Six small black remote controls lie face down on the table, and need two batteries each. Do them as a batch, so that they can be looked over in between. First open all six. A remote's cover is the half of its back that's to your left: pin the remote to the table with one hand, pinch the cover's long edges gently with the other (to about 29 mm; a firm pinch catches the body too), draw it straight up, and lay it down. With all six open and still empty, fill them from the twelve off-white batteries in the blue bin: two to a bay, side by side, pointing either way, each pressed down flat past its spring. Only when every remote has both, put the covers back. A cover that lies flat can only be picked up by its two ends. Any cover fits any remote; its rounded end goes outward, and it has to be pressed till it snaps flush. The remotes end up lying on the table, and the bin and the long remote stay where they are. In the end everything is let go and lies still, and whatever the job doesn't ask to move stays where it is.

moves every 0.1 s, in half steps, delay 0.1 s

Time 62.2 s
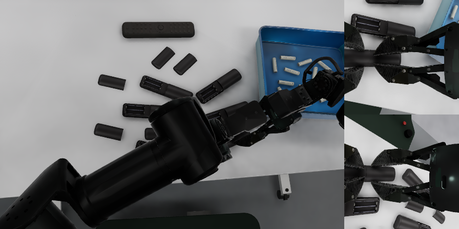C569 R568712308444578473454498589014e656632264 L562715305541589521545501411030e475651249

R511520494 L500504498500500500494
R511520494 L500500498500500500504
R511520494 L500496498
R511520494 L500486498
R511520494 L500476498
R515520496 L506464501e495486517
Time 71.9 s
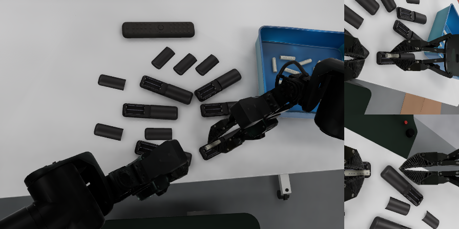C569 R554709303454585475454501589009e650623275 L537706292564569535548500412000e435627220

R500520500
R502520500
R502516500
R506510503
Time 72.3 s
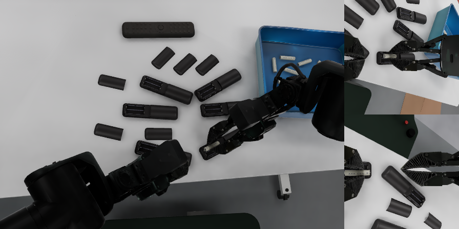C569 R554712302454585475454501589009e650624275 L537706292564569535548500412000e435627220

R509506505
R511504508
R513504508
R513502506500500500514
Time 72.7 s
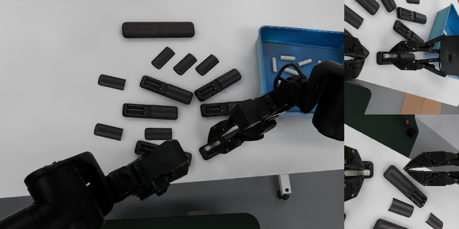C569 R555713303453585475454501589009e650624275 L537706292564569535548500412000e435627220

R511502506500500500512
R509502505500502500509
R506502503
R504502503
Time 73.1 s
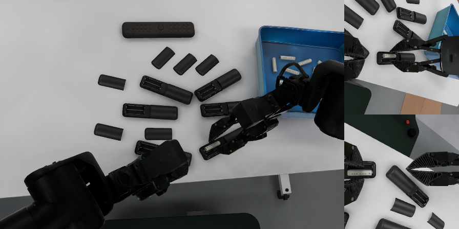C569 R556713304453585475454501589020e651624274 L537706292564569535548500412000e435628220

hold
hold
R509476507500504500500 L520502513497500508500
R517454511500506500500 L541504525494500513500
R553438537502518500500 L578492547494502513500
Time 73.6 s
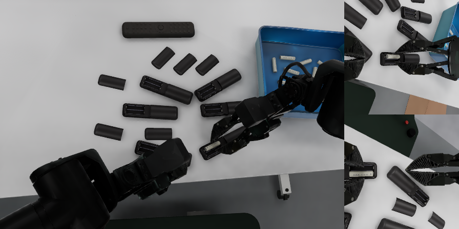C569 R558709304453585476456501590020e654621273 L539708293559574533549500413000e440632225

R584436556502528500500 L590494557491502517500
R606440571502534498500 L579496551494502513500
R600438570502536498500 L561500538496502512500
R606452571502536500500 L528512516497500508500
